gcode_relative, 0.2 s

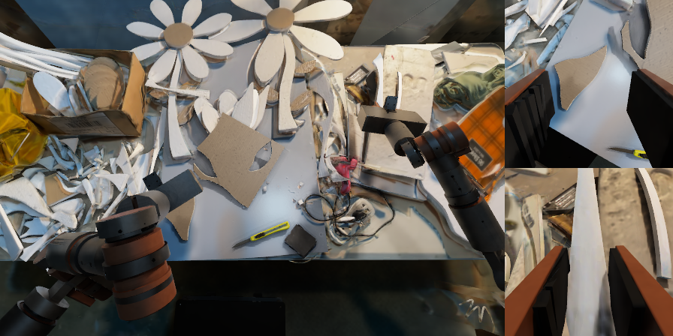R 899 -457 132, 76 -19 -62, -17 -98 8, 20. L 592 101 256, 26 18 -95, 57 -82 0, 42. Base. Camera 500 -73 783, 29 0 -96, 2 -100 1

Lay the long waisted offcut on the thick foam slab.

T1 G91 G1 X9.4 Y-92.2 Z4.8 A-0.5 B-0.5 C-5.8 S17.4
T2 G91 G1 X-0.4 Y-0.5 Z0.0 A0.0 B0.0 C0.0 S42.4
M100 (base) 0.0 0.0 0.3
